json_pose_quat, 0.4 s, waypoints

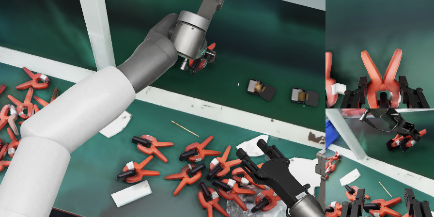R 414 -100 157, 61 76 -21, 66 -64 -41, 53. L 653 64 53, 37 -7 -93, -16 -99 1, 42. Camera 111 3 1049, 35 10 -93, 28 -96 0
{"right": {"position": [0.414, -0.100, 0.157], "rotation": [0.386, -0.757, -0.180, -0.496], "gripper": 0.053}, "left": {"position": [0.653, 0.064, 0.053], "rotation": [0.019, 0.978, -0.076, 0.191], "gripper": 0.042}}

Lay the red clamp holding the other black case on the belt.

{"right": {"gripper": 0.054}, "left": {"position": [0.656, 0.066, 0.041], "rotation": [0.015, 0.979, -0.076, 0.191], "gripper": 0.020}}
